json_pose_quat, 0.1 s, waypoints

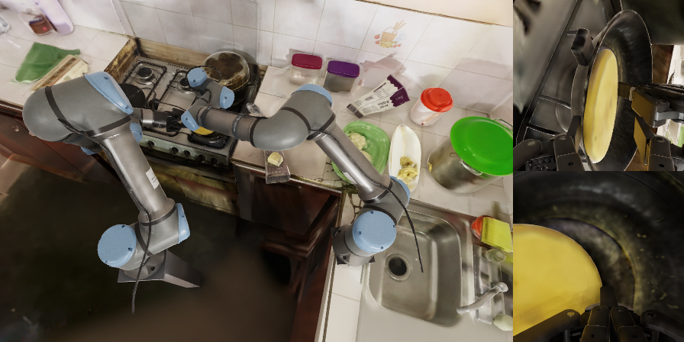R 647 136 110, 9 -12 -99, 26 -96 13, 0. L 611 260 148, 23 -84 -50, 13 -48 87, 50. Camera -186 -11 1160, 46 -3 -89, -6 -100 1
{"right": {"position": [0.647, 0.136, 0.110], "rotation": [0.063, 0.988, 0.134, 0.036], "gripper": 0.000}, "left": {"position": [0.611, 0.260, 0.148], "rotation": [0.496, 0.858, 0.114, 0.065], "gripper": 0.050}}

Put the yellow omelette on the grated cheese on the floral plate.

{"right": {"position": [0.641, 0.158, 0.108], "rotation": [0.015, 0.991, 0.133, 0.030]}, "left": {"position": [0.610, 0.260, 0.148], "rotation": [0.494, 0.859, 0.116, 0.066]}}
